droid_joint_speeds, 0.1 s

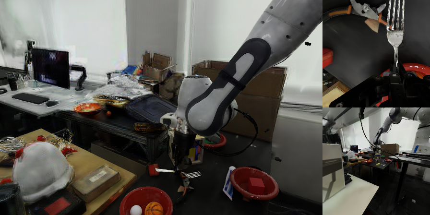R joints 5 54 7 -98 -2 158 -56, 654 149 128, 8 10 -99, -90 43 -3, 5. Camera 256 590 596, 69 -63 -36, -67 -74 1

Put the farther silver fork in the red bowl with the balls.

[0.00, 0.03, -0.01, 0.04, 0.01, -0.01, 0.01, 1.00]
